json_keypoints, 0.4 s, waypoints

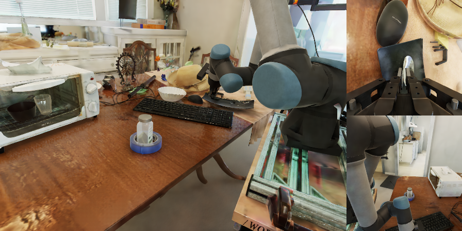R 335 -353 58, 6 -57 -82, -28 -80 53, 6. Camera 241 653 388, 26 -87 -42, -95 -31 6
{"arm": {"points": [328.0, -285.1, 157.0, 338.5, -342.9, 51.6, 331.2, -363.4, 65.2]}}

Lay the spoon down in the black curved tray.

{"arm": {"points": [327.9, -286.0, 154.3, 342.1, -337.3, 44.5, 329.5, -372.0, 67.8]}}
